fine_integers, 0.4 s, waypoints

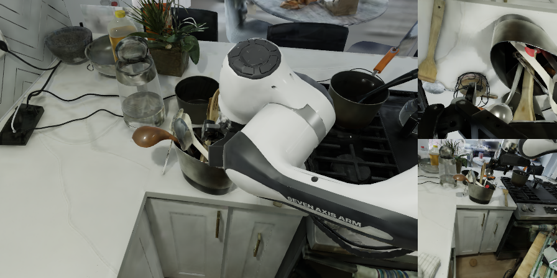R 551 69 261, 32 -23 -92, 57 82 -1, 84. Camera 177 388 791, 57 -38 -73, -55 -84 0
55114,6949,26080,8137,26287,-1757,8407

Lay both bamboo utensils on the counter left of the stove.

62142,7543,29931,11192,24736,-2801,8408
